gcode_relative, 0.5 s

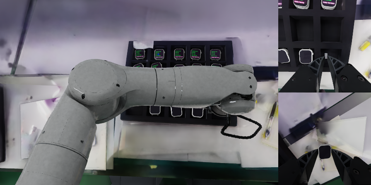R 324 -366 78, 0 0 -100, -47 -88 0, 37. L 291 -144 33, 0 0 -100, 0 -100 0, 17. Camera 137 -2 846, 26 14 -96, 3 -99 -14

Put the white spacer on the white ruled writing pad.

T1 G91 G1 X0.0 Y0.0 Z0.0 A0.0 B0.0 C0.0 S30.4
T2 G91 G1 X-0.1 Y-0.3 Z-7.6 A0.0 B0.0 C0.0 S16.9
